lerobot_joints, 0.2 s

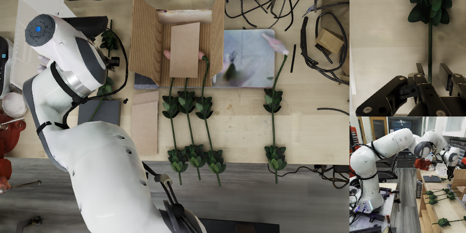R joints 16 65 17 -56 -20 122 -145, 722 335 27, 7 -1 -100, -3 -100 0, 29. Camera 469 -8 865, 12 15 -98, 2 -99 -15
{"j1.pos": 15.9, "j2.pos": 65.3, "j3.pos": 17.5, "j4.pos": -55.5, "j5.pos": -20.5, "j6.pos": 122.4, "j7.pos": -145.1, "grip.pos": 33}

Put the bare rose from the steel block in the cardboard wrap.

{"j1.pos": 16.2, "j2.pos": 67.0, "j3.pos": 17.4, "j4.pos": -53.3, "j5.pos": -20.7, "j6.pos": 122.9, "j7.pos": -145.3, "grip.pos": 32}
